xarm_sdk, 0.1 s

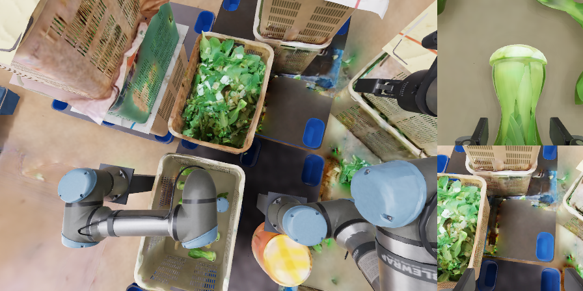R 369 -446 1077, 48 1 -88, -1 -100 -2, 88. L -66 -18 184, -11 33 -94, 92 39 3, 64. Camera 99 -133 1533, 17 8 -98, 16 -99 -6
right.set_servo_cartesian([369.4, -446.4, 1076.6, -178.8, -28.4, -0.9])
right.set_gripper_position(849)
left.set_servo_cartesian([-66.3, -18.2, 183.9, 178.3, -20.2, 113.8])
left.set_gripper_position(620)

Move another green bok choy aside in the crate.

right.set_gripper_position(850)
left.set_servo_cartesian([-63.4, -24.1, 199.7, 178.3, -20.2, 113.8])
left.set_gripper_position(623)
